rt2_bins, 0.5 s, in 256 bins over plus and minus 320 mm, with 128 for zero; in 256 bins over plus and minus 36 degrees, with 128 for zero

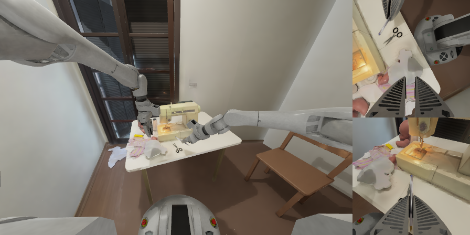R 449 -34 93, 47 48 -74, 71 -70 0, 8. L 416 194 185, -1 -7 -100, -98 19 -1, 23. Base. Camera -125 24 592, 89 -1 -46, -1 -100 0

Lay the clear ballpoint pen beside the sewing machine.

0 139 109 118 128 127 94 255 128 128 128 128 128 128 204 128 128 128
